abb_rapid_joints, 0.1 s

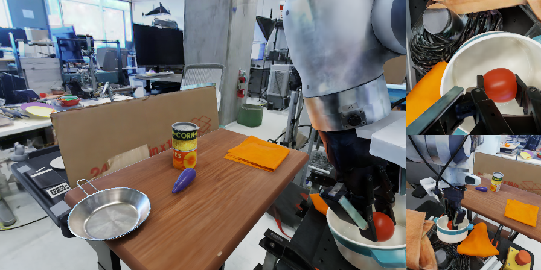R joints 8 4 6 -162 -8 140 47, 232 49 74, -41 -17 -90, 36 87 -33, 37. Camera 261 417 303, 60 -71 -36, -75 -66 5
MoveAbsJ [8.1,3.9,5.6,-162.1,-8.1,140.0,47.0], vmax, fine, tool0;
g_MoveTo 37.3;

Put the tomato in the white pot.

MoveAbsJ [7.7,5.6,5.1,-162.5,-8.5,142.1,46.9], vmax, fine, tool0;
g_MoveTo 0.0;
